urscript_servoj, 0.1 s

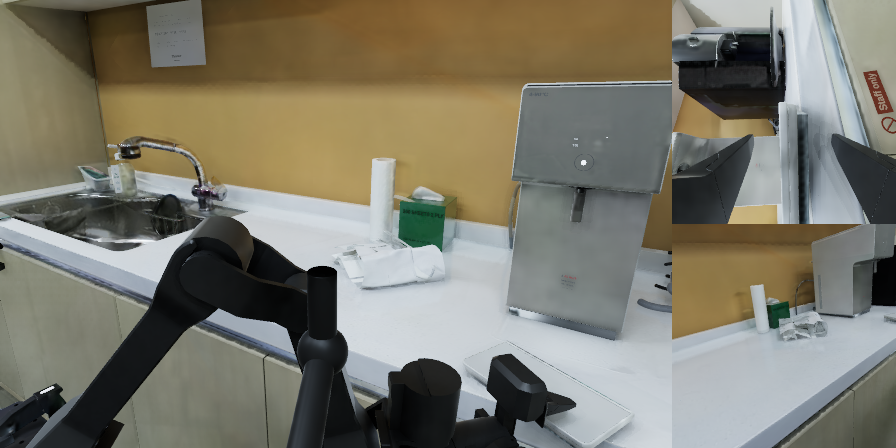R joints -55 130 54 73 -14 90, 346 -421 13, 75 -66 -4, -3 3 -100, 68. Camera -128 -426 381, 81 51 -29, 54 -84 0
servoj([-0.9616, 2.2611, 0.9472, 1.2684, -0.2451, 1.5668])
rq_move(52)

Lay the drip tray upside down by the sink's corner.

servoj([-0.9556, 2.2779, 0.9875, 1.2454, -0.2374, 1.5672])
rq_move(67)
